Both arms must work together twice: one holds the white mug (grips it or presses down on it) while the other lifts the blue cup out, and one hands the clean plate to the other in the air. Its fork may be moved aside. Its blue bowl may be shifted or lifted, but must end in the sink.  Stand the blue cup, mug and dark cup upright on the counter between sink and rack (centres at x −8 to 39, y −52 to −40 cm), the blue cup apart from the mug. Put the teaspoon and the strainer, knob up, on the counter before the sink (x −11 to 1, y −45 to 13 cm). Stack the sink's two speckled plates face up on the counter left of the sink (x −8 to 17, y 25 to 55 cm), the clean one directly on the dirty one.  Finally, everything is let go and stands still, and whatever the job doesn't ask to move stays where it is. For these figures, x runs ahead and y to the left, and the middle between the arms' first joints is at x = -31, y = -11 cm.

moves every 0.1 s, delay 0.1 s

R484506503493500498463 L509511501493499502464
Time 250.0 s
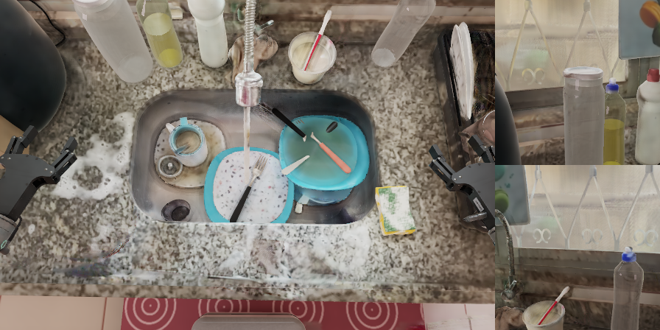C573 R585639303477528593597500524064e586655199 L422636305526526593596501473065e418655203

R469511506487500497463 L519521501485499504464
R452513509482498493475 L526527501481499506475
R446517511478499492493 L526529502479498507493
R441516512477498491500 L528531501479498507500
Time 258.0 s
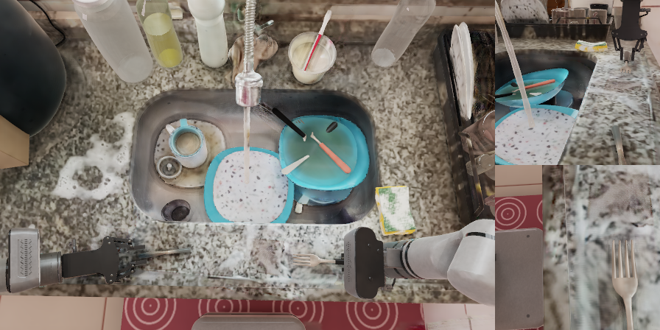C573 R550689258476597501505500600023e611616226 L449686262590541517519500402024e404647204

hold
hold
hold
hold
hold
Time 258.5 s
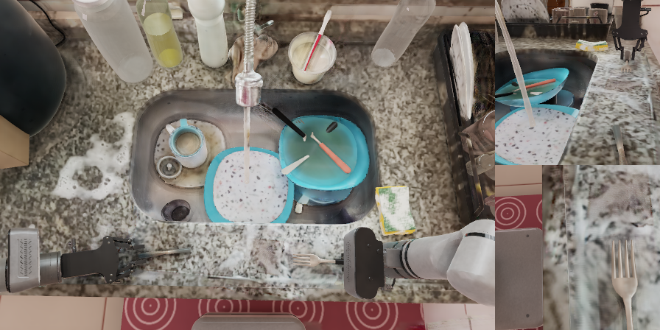C573 R550689258476597501505500600023e611617226 L448686261590541517519500402024e403646204

hold
hold
hold
R499479501501500502500 L496483504499500503500
R498459501501501504500 L492467506498500507500
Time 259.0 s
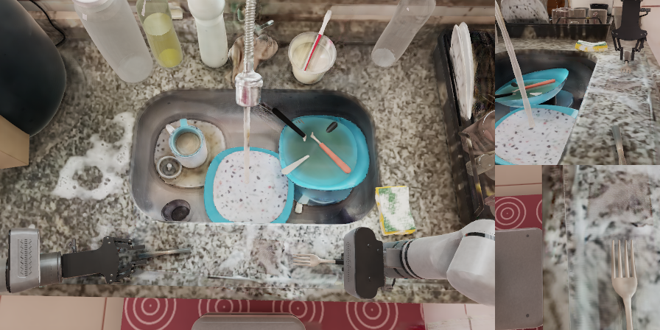C573 R550687258475597501505500600023e612616225 L448685262589541517519499402024e402645204

R495441504502504515500 L493472519497501518500
R492433506503507525500 L497487529493502528500
R495445505501508524500 L500495537494503532500
R496459502500506519500 L500497537494503533500
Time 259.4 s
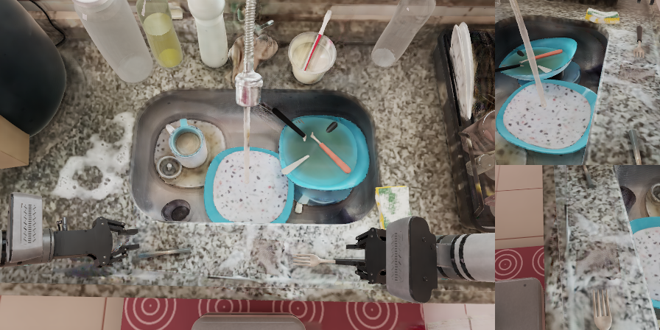C573 R546664261452587507511498599023e617610218 L447677270574566511520495402024e398638212

R498479501500504510500 L500497538494502532500
R501495499e500505496 L501496539494503532500
Re499504500 L501501539493503532500
L502504540494503532500
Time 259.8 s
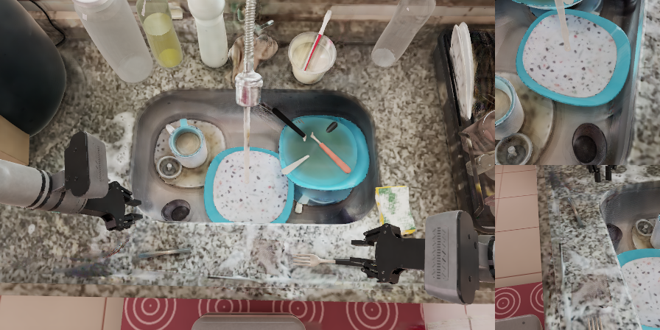C573 R545656261442581509516500599023e618610213 L446678284537593500521492403024e403624237

L504527533495503523500
L507547527497503515500
L504549514498500508500
L506539507
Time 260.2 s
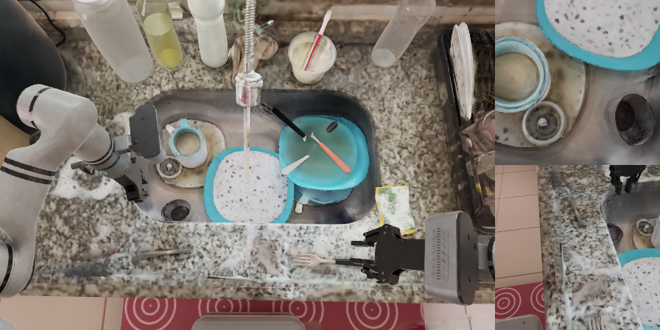C573 R545656261442581509516500599023e618611213 L446691296508599493521491403024e422616253

L502521502
L501507499
hold
hold
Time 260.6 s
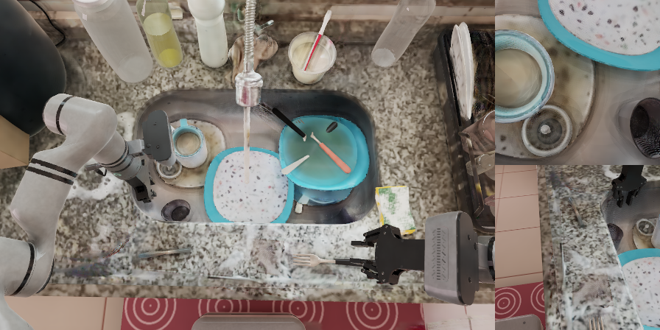C573 R545656261442581509516500599023e618611213 L446698298507600493521492403024e425619253

L512510495500500496500
L524519490501499492500
L527526487501499491500
L524528489501500492500
L515526493500500495500
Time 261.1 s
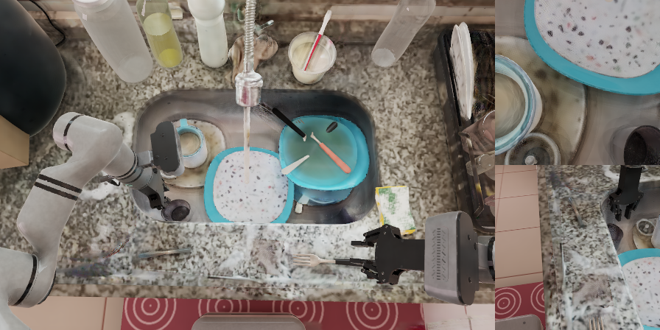C573 R545656261442581509516500599023e618611213 L455705295516599495521492403024e424625250

L507522496
L503520498
L503520498
L502512498500500500476
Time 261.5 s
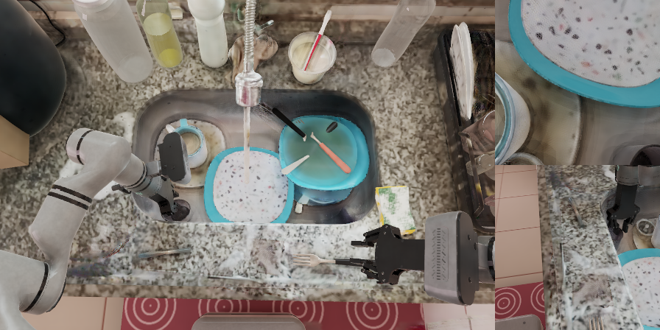C573 R545656261442581509516500599023e618611213 L458714294519598495521491403024e425630248

L501505499500500500476
L500501500500500500487
hold
hold
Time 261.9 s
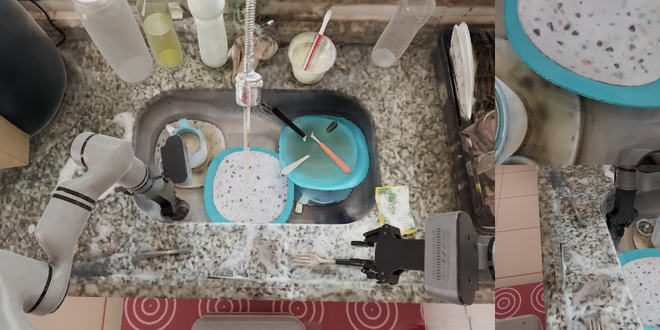C573 R545656261442581509516500599023e618611213 L458716294519598495521491403004e426630248

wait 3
L498482503
L495463507
L499442512
L504433510
L520432504
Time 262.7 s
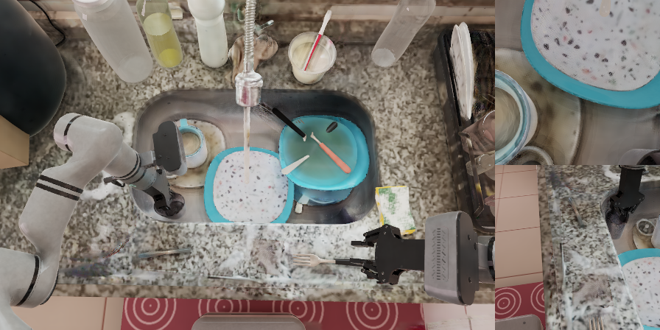C573 R545656261442581509516500599023e618611213 L457700295519598494521490403004e425624251

L531436497
L542443488
L545449483
L550466471
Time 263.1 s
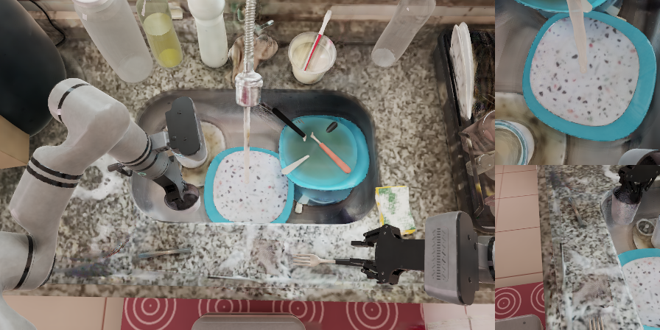C573 R545656261442581509516500599023e618611213 L471676293519598495523491403004e429615256

L555480462
L555494454
L554501453
L538516464e515510498
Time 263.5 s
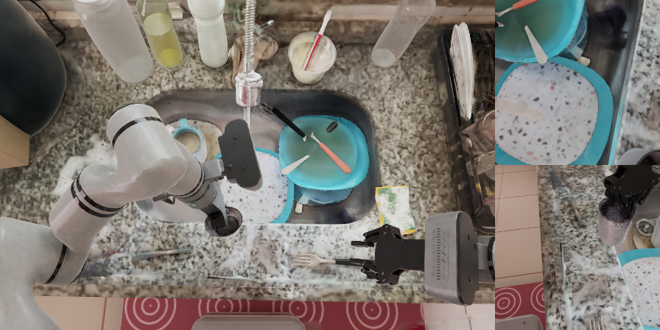C573 R545656261442581509516500599023e618611213 L492669278519598496523491403004e439616257

L524526477e505511496
L510525490
L504520496
R489505502501498498500 L500510500
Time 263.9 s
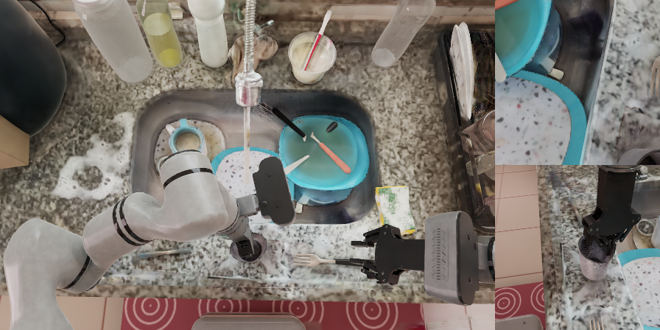C573 R545656261442581509516500599023e618611213 L501678270519598495521491403004e442620256

R479509503502497496500 L500503500
R472510504503495495500 L501500500500500499519
R471511504503495495500 L500500500500500500519
R470511504503495495500 L499482500500500500515
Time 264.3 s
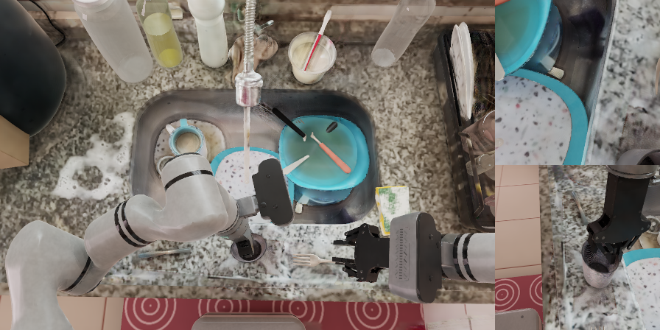C573 R537660262446584509512498599023e615611220 L501680270519598495521491403013e442621255

R470511504503495495500 L499464500
R470511505503495495500 L488465513503489499515e486475507
R470511505503495495500 L476477523504477499515e473483503
R472510504503495495500 L468495529505471499510
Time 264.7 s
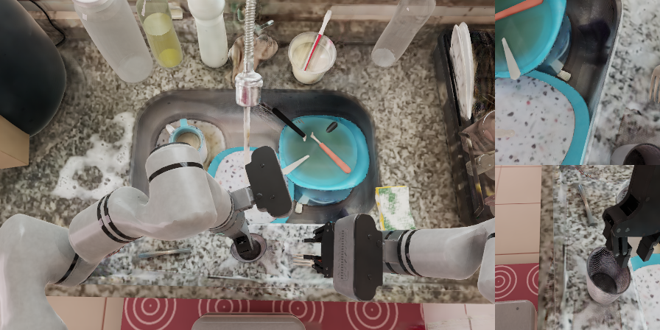C573 R526665263452588508507494600023e608611232 L498669272520598499532492406031e440616257

R473508503503495496500 L468507529505470498500
R484504502502497498500 L467513529505469498500
R494501501 L468513530505469498500
L468513529505469498500
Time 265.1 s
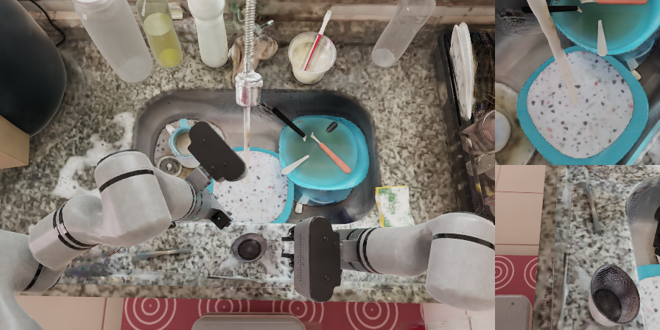C573 R518668264456589509502491600023e601612240 L486671284520597515570497428036e429618254

L468513529504469498500
L468514528504470498500
L468514528505470498500
L468514527505470499500
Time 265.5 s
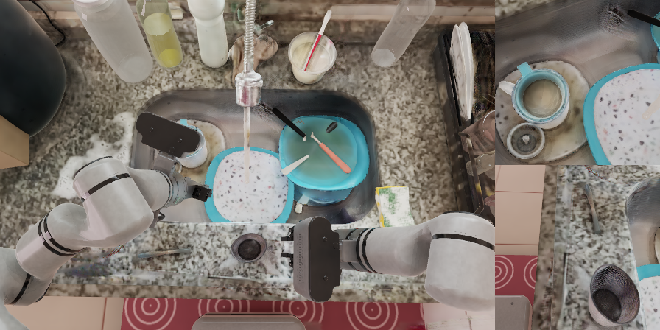C573 R518668264456589509502491600023e601612240 L471677298512595530596497472036e423624250

L469514527504469499500
L475522529504470498500
L480530529504472498500
L495533520502483499500
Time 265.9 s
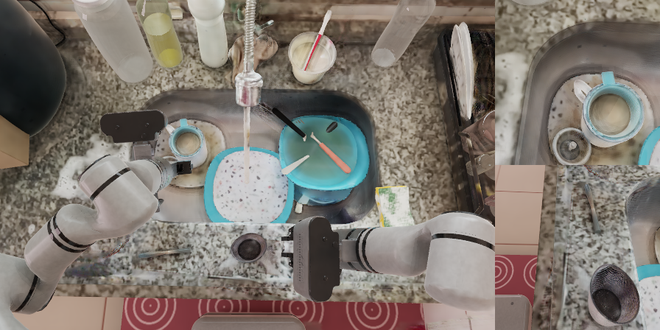C573 R518668264456589509502491600023e601612240 L461684308500593538599496511036e423628248

L507531512501493500500
L510517505
L505505501
hold
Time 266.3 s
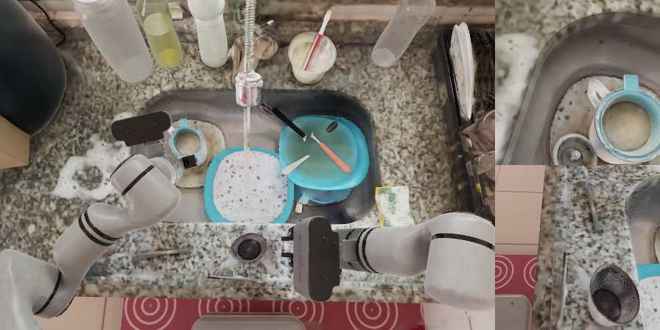C573 R518668264456589509502491600023e601612240 L462694312496592539597495522036e428633247

hold
hold
R483502494500499506500 L492503515507500501500
R467504488500499512500 L485506529513501502500
R459508483499499514500 L481511531513500503500
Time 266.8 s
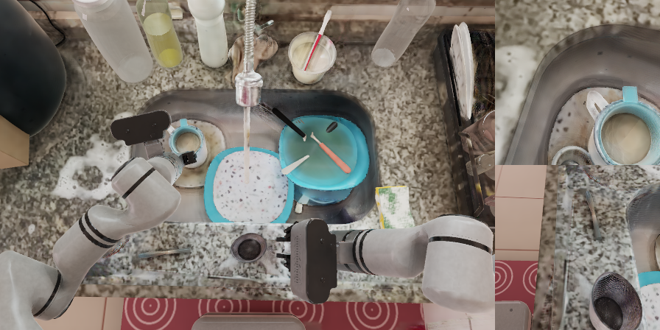C573 R514668263451587509502491600023e600615240 L460694317495589545598495521036e427634246

R458510484500499514500 L482514530513500503500
R470514490500499509500 L489518519507500502500
R483518496499499504500 L496521509
R490519500 L500519506
